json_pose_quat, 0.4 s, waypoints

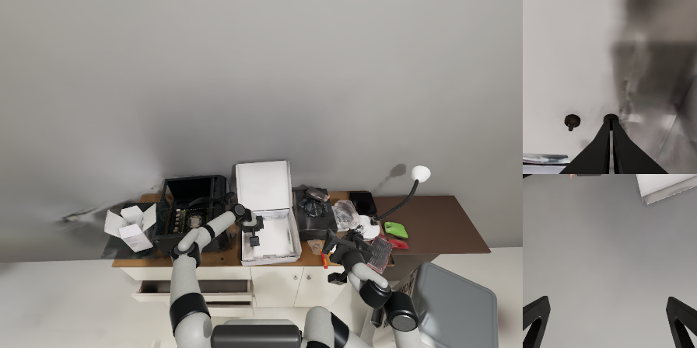R 283 -253 436, 93 2 -37, 10 94 31, 89. L 523 55 39, 18 3 -98, -15 99 0, 2. Camera -73 -32 1127, 66 4 -75, 2 -100 -3
{"right": {"position": [0.283, -0.253, 0.436], "rotation": [0.554, 0.132, 0.816, 0.101], "gripper": 0.089}, "left": {"position": [0.523, 0.055, 0.039], "rotation": [0.091, -0.075, 0.993, 0.008], "gripper": 0.002}}

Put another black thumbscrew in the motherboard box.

{"left": {"position": [0.523, 0.054, 0.040], "rotation": [0.092, -0.074, 0.993, 0.001], "gripper": 0.000}}
